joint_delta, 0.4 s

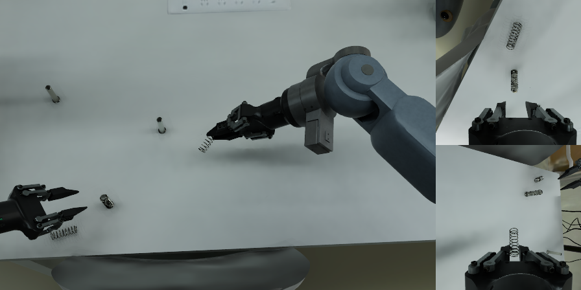R joints -10 54 -28 85 -26 46 -45, 497 31 109, 3 76 -65, 10 65 76, 15. L joints -28 6 84 -111 129 -10 -39, 377 284 111, 35 -61 -71, 87 50 0, 34. Camera 135 40 968, 37 -2 -93, -4 -100 0

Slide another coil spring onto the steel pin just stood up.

R653511287465314503774485 L500500500500500500500501
